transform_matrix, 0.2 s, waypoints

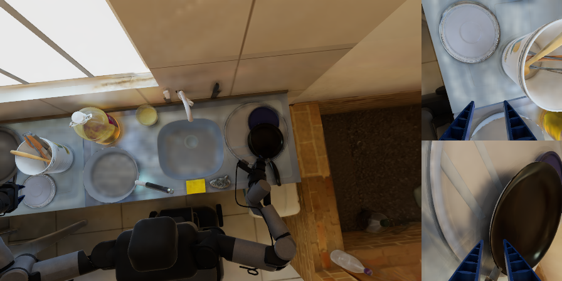R 338 -516 167, 60 -24 -76, 66 -39 65, 25. L 289 604 391, 20 19 -96, 97 -14 17, 35. Camera 280 -240 1453, 14 -2 -99, -10 -99 0
right matrix: 0.453 0.657 0.603 0.338 0.888 -0.388 -0.245 -0.516 0.074 0.646 -0.759 0.167; gripper: 0.025
left matrix: 0.107 0.974 0.199 0.289 0.971 -0.145 0.189 0.604 0.213 0.173 -0.962 0.391; gripper: 0.035

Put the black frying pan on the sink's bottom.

right matrix: 0.453 0.658 0.602 0.348 0.889 -0.388 -0.244 -0.519 0.073 0.646 -0.760 0.152; gripper: 0.000
left matrix: 0.108 0.974 0.199 0.289 0.971 -0.147 0.189 0.604 0.213 0.173 -0.962 0.391
